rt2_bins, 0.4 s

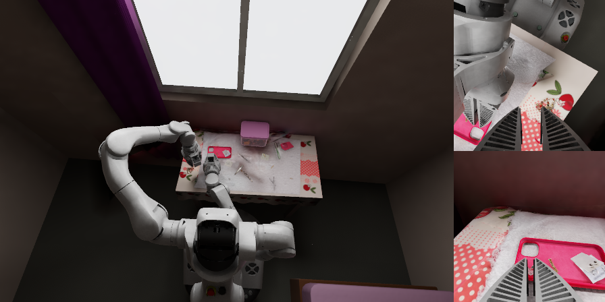R 548 93 22, 81 11 -58, 13 -99 -1, 8. L 445 174 115, 0 0 -100, -47 88 0, 29. Camera -126 -44 1389, 46 3 -89, 4 -100 -1

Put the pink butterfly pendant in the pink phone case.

0 128 128 129 128 128 128 248 128 128 128 128 128 128 190
